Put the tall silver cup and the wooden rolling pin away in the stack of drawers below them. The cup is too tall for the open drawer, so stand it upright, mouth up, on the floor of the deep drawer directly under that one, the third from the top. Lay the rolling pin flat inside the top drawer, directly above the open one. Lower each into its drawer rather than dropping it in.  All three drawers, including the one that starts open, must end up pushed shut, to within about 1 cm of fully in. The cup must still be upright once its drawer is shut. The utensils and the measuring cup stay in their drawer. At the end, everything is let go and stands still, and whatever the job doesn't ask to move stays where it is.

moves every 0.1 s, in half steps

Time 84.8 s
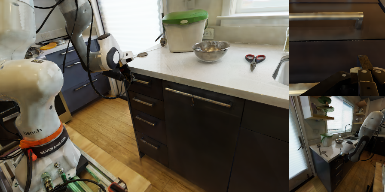C530 R464619496521592533423495563000e420476409

R471468473488502510514
R452458450482502513505
R436452432480502515500
R427426416475502517523
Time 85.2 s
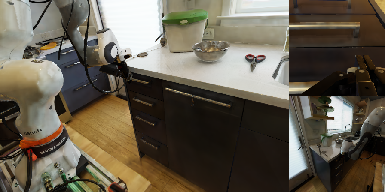C530 R459615492516595525423496564007e419472403

R421402405473504517530
R429378416478504513540
R438362428482502511540
R450384442488502508540
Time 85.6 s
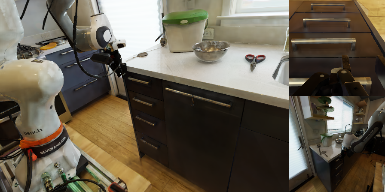C530 R453601484511598515424499565037e416463390

R461410453490502506540
R471452465494502504540
R477484475494502502533
R479502481496502502523
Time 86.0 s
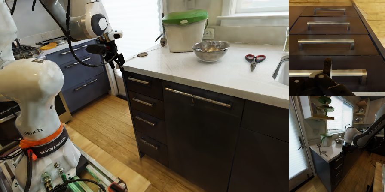C530 R450589480510599513424499565079e414459378

R480508485496502502514
R480506487496500502505
R482504489
R484502493
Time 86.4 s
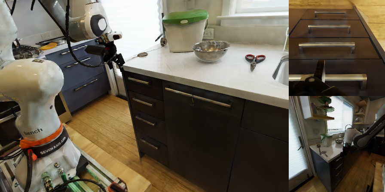C530 R449590478509599511424500565088e414459378

R490500496
R494498496
R498498496
hold
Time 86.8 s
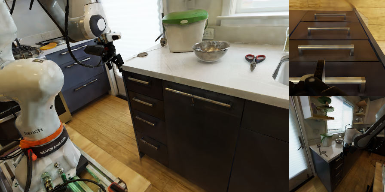C530 R448590478509599510424500565088e414459378

hold
hold
hold
hold
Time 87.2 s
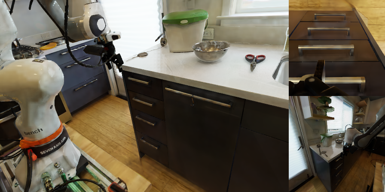C530 R448590478509599511424500565088e413459378

hold
hold
hold
hold
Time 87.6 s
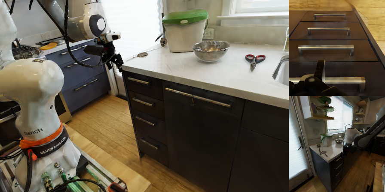C530 R448590478509599511424500565088e413459378

hold
hold
hold
hold
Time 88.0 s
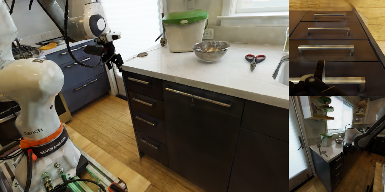C530 R448590478509599511424500565088e413459378

hold
hold
hold
hold
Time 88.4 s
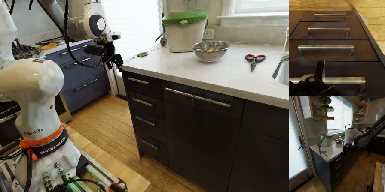C530 R448590478509599511424500565088e413459378

done
